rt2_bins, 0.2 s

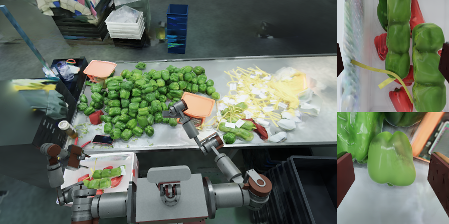R 661 -66 145, 42 -5 -91, -10 -99 0, 54. L 335 572 139, 1 -44 -90, -100 0 -1, 72. Camera -134 -2 1368, 57 -2 -82, -7 -100 -3

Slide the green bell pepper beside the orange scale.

0 128 129 124 128 128 128 1 128 128 128 128 128 128 40
